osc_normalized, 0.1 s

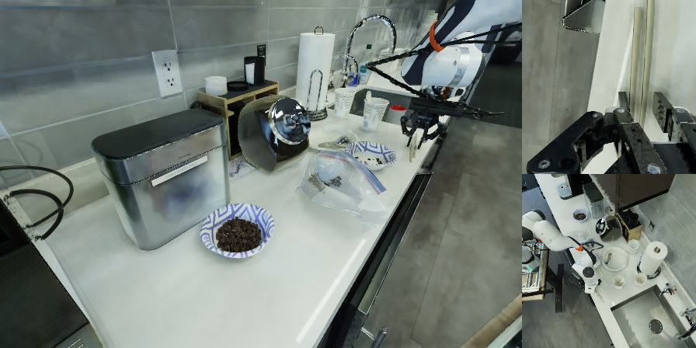R 546 -284 13, 1 0 -100, 83 55 1, 30. Camera 78 559 412, 74 -38 -55, -45 -89 0

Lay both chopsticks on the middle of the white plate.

[0.000, 0.000, 0.000, 0.000, 0.000, 0.000, 0.38]
